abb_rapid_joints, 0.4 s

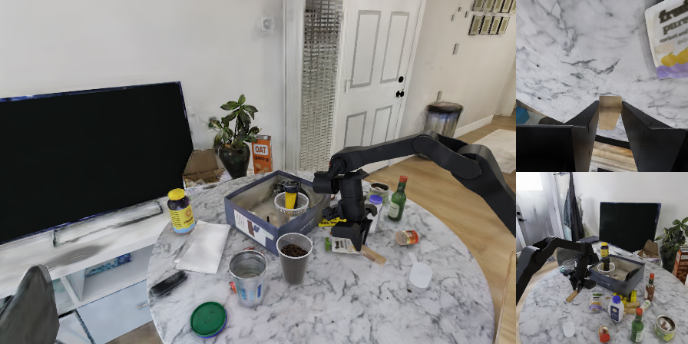R joints 4 136 108 -82 -8 -5, 373 48 108, -33 11 -94, 11 -98 -15, 20. Camera 164 602 604, 67 -60 -44, -69 -72 -5
MoveAbsJ [3.9,135.6,108.3,-81.6,-7.6,-5.2], vmax, fine, tool0;
g_MoveTo 20.2;

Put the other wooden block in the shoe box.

MoveAbsJ [-2.6,128.6,116.4,-74.1,-9.5,-12.5], vmax, fine, tool0;
g_MoveTo 0.0;
